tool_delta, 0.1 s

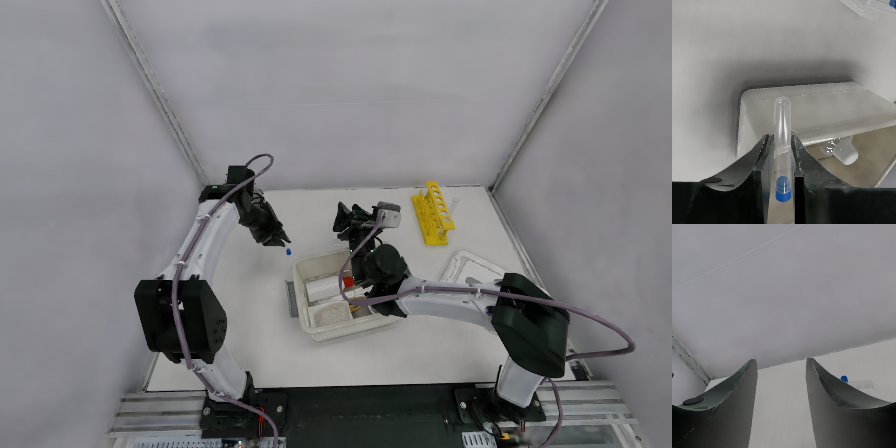R 24 493 457, -8 -28 96, 89 41 19, 33. L -156 616 453, 31 87 38, 80 -45 39, 10. Camera 802, -1 77 63, 100 2 0

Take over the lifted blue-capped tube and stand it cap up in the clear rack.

R502498500501500501501 L496554494493493481490
